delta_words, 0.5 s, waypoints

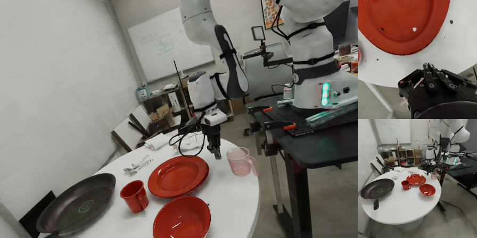R 41 404 629, -2 100 -2, 42 3 91, 6. Camera 455, -10 30 95, 95 31 0

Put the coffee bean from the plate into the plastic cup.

R right 11 up 12 away 4 tipaway 1 ccw 1 tipright 1 close 6
